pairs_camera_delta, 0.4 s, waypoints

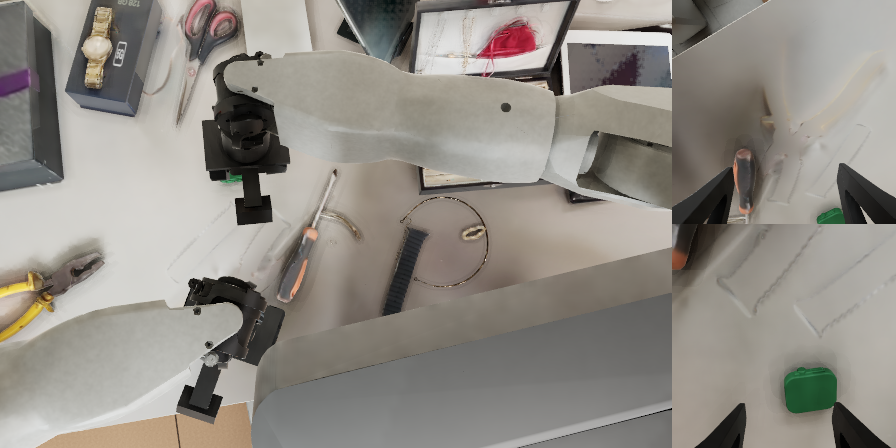R -119 -73 954, -9 31 95, -99 10 -13, 50. L -126 124 856, -11 18 98, -94 -33 -5, 63. Camera 992, 0 -20 -98

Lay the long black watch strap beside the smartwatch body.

R: position x=+134 y=+89 z=-14 rotation rx=-18.6 ry=+2.6 rz=+15.3 grip=+1 | L: position x=+0 y=+0 z=+0 grip=+1
